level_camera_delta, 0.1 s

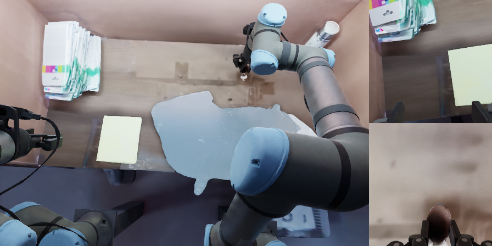R 237 851 444, 0 100 -1, 100 0 -7, 28. L -420 632 124, -3 94 34, 98 9 -17, 80. Camera 916, -2 97 24, 100 2 0

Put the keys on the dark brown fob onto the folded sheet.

R499497501501500500472 L454455494507505489507
